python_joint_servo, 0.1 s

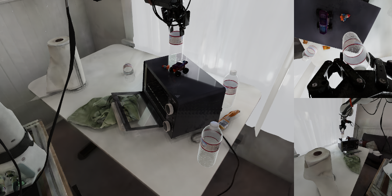R joints -3 24 6 -86 -4 119 3, 721 25 339, 14 0 -99, -3 100 0, 62. Camera 155 -573 634, 42 66 -62, 81 -58 -6
arm.servo_j([-0.048, 0.417, 0.106, -1.495, -0.063, 2.074, 0.054])
arm.gripper.move(0.062)

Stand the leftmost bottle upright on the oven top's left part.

arm.servo_j([-0.047, 0.420, 0.106, -1.492, -0.064, 2.072, 0.055])
arm.gripper.move(0.087)
